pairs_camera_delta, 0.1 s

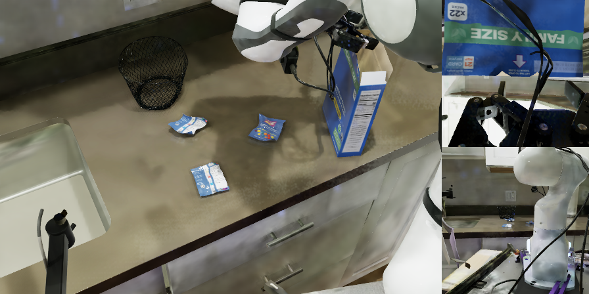R 302 -236 966, 91 17 37, -13 -74 66, 88. Camera 824, 0 -67 -74

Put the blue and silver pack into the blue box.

position x=-36 y=-3 z=-14 rotation rx=+1.6 ry=-4.4 rz=+7.1 grip=-1
